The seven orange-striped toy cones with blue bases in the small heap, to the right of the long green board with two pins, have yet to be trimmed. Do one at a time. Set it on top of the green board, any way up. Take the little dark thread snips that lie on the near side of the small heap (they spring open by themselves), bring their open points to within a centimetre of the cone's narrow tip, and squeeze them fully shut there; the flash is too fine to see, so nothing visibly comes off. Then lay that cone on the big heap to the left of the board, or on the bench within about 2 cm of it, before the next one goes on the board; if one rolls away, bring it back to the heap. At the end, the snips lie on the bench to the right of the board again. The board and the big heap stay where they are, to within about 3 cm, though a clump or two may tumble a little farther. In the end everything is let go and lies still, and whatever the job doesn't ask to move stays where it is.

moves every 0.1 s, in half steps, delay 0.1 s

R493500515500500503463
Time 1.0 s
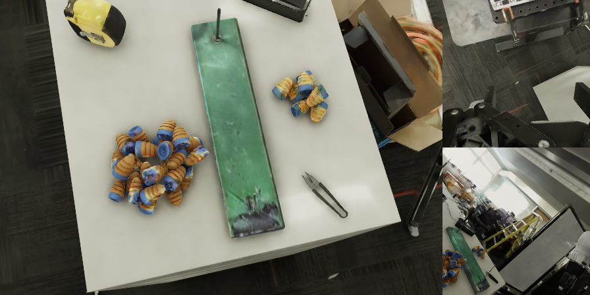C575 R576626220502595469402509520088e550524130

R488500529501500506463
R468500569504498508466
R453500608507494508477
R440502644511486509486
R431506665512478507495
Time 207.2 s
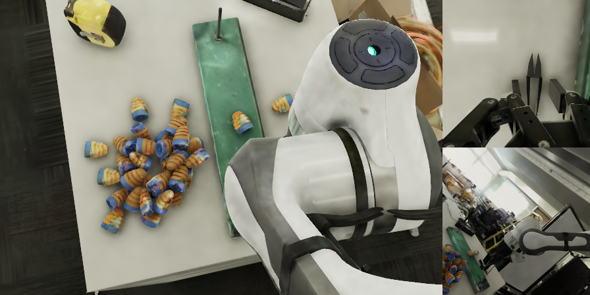C575 R530674293500600499402500481039e544545194

R506502489
R504502488
R504502488
R506502489
R505502491
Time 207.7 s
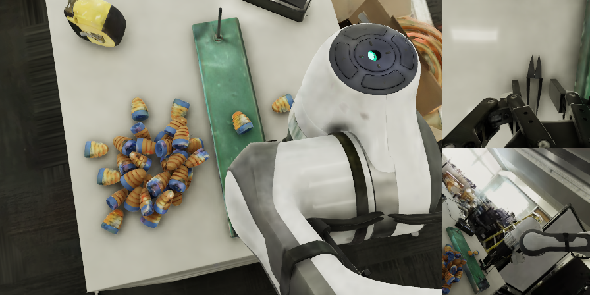C575 R530674292500600500402500479039e544545193

R504502495
R502502497
hold
hold
R500500500500500500466
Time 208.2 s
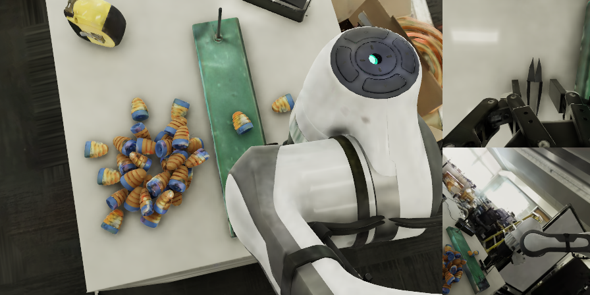C575 R530674292500600500402500479039e544544193

R499496502500500500466
R499496502499500502469
R499498504499500502479
R498482506499500502488
R499468507500500500492
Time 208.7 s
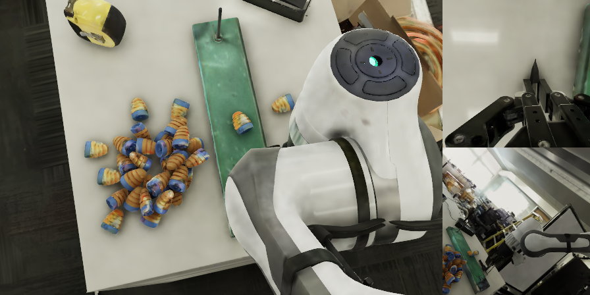C575 R530674291500600500402500479013e544544192

R483438525500502500492
R467410542499502502492
R433402575
R403410604
R379436624
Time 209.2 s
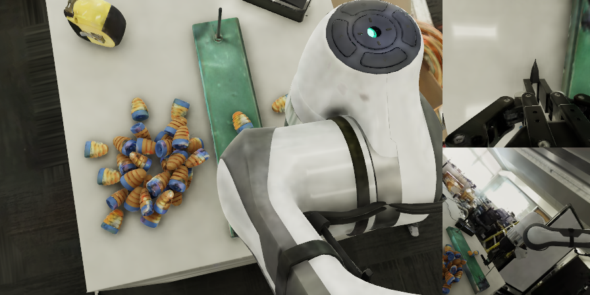C575 R525664297501600501403501477013e542545193

R370468639
R379496637497506500490
R394514631497506500490
R425524604497506500490
R450524580497506500490
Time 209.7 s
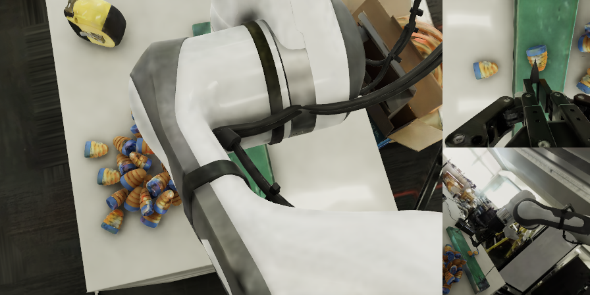C575 R505661315500600501403500476013e535556202

R473526553497506500490
R485524532497508500490
R491518518497508500490
R493512509498506499490
R492504507500506500490
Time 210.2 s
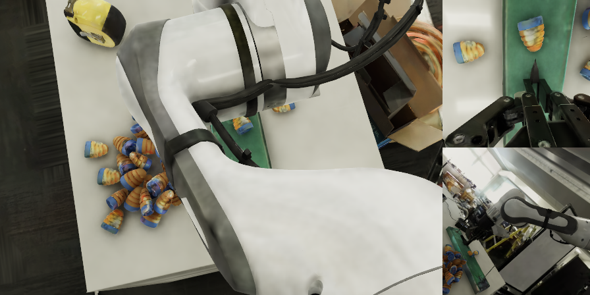C575 R503667319500600500403500477013e533565208

R492498507500506500490
R491496508500506500490
R491494508500506500490
R491494508500506500490
R491494508500506500490
R491494508502506501490
R491494508
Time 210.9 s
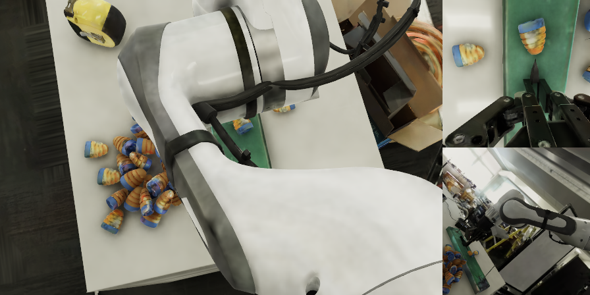C575 R503668319500600499403500477013e533565208

R493494509
R494494508
R496498505
hold
hold
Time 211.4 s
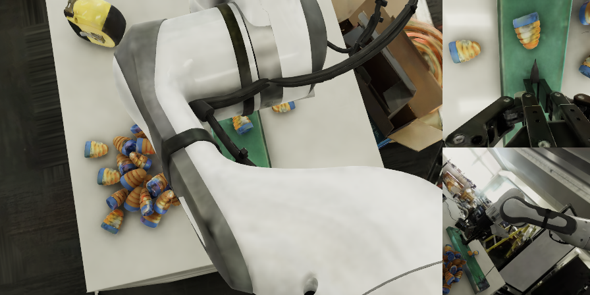C575 R502667320500600500402500479013e533565209

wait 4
R504498495
R506500489
R508502486
R508502483
R509506482
R508506481
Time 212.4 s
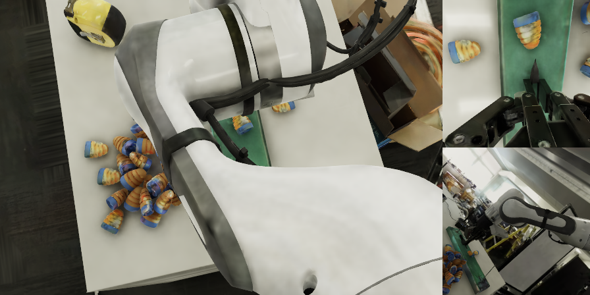C575 R502668320500600500402500479013e533566209

R506504482
R507502485
R506500487
R506498487
R506498487
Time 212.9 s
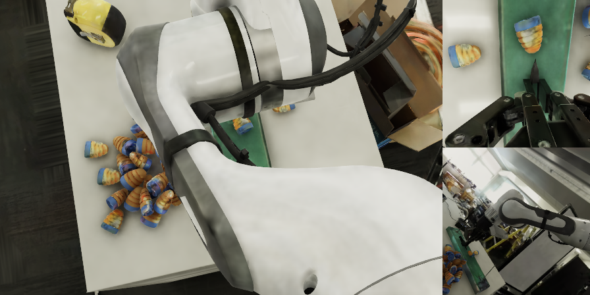C575 R503669319500600499402500479013e533565209

R504498488
R502498491
R501498496
hold
hold
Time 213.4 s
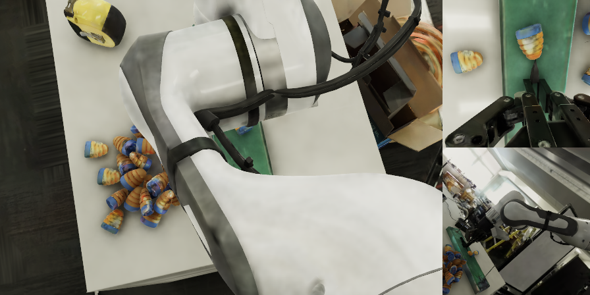C575 R503668317500600500402500479013e533564208

hold
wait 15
R499504502
hold
R500506500498500499514
R500506500498500499505
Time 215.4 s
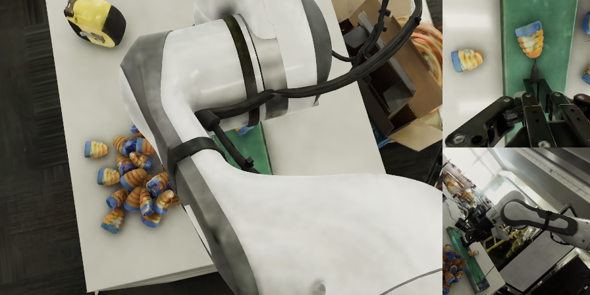C575 R503668318500600500402500479013e534564208

R500504500498500499505
R500504497
R501504496
R499504494
R499504494
R499504494
R499504494
R499504494
R499504494
R499504494
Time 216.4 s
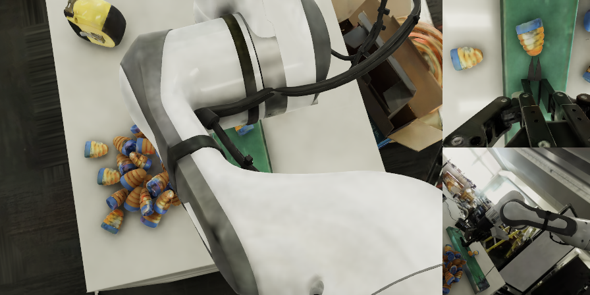C575 R503669318500600500402500479018e533564208

R501504496
R501504496
R501504496
R501504496
R500504497500502500487
R500504497500502500487
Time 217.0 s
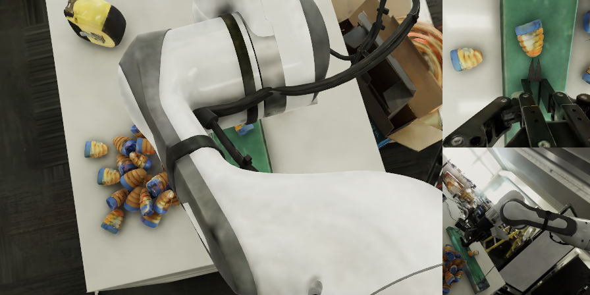C575 R503669318500600500402500479015e533564208

R502504497500502500490
R502504497500502500492
R502504497500502500492
R502504497500502500492
R502504497
R502504497
R502504497
R502504497
R502488497
R502474497
R525442479
R545412459
R583408428
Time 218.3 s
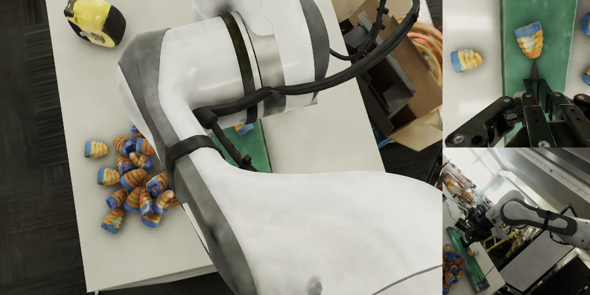C575 R504668317500600499402500479013e534563207

R616414395
R637448369
R640480358
R611524376505498504490
R581556398506498505490
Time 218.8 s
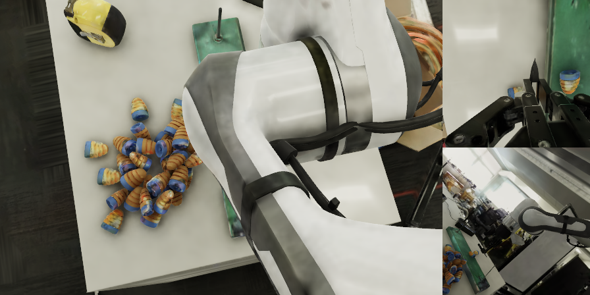C575 R526662301502600496402502480013e541549197

R540556433508498506490
R515544461508500506490
R502522484509500505490
R498506499509500505490
R499498507509500505490
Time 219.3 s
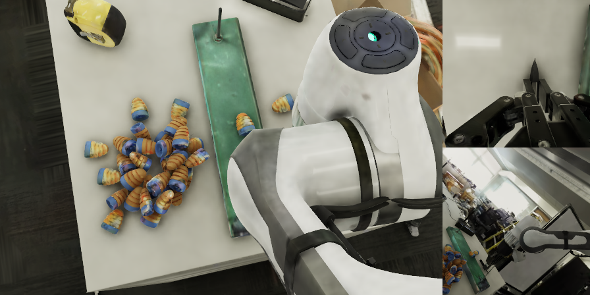C575 R532674292502600495402501479013e544545194

R499500507509500505490
R499500507509500505490
R499502507509500505490
R499502507509500505490
R501502506508500503490
R501502506508500503490
R501502506508500503490
R501502506508500503490
R501502506508500503490
R501502506508500503490
R501502506508500503490
R499496504508500503490
R499492502508500503490
R499492502508500503527
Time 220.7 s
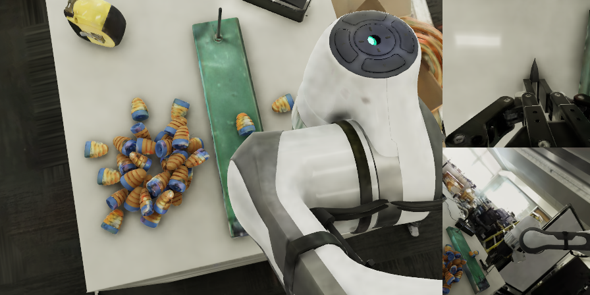C575 R531674292502600496402501479013e544545194

R499492502508500503527
R499478502508500503525
R498466503508500503516
R479438511506494505507
R457410522506486505500
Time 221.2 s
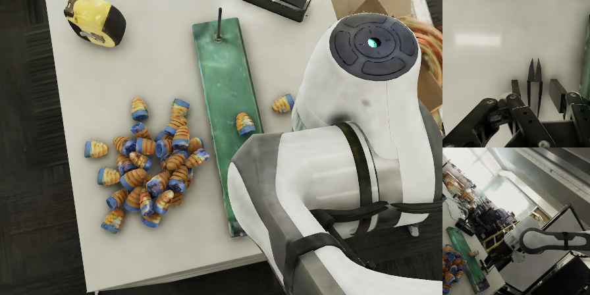C575 R531673292502600497402501479040e543545194

R419406538505472504509
R389414550502462504509
R384438554500460503506
R393462555500464503500
R428488550500476500500
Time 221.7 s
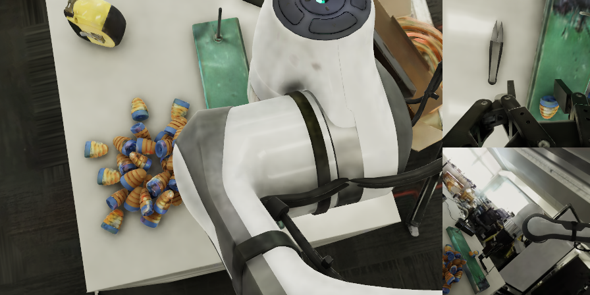C575 R513661298500600499408500460048e540545193

R458502543500484500500
R484512533500492500500
R497512526
R502512520
R504512518
